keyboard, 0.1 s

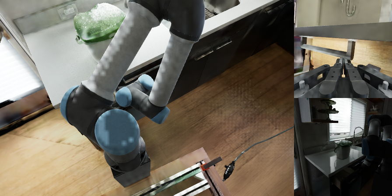R -166 927 449, -56 81 -17, 65 55 53, 1. Camera 849, -1 86 51, 100 1 0

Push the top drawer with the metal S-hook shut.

> a3 w5 i1 x1
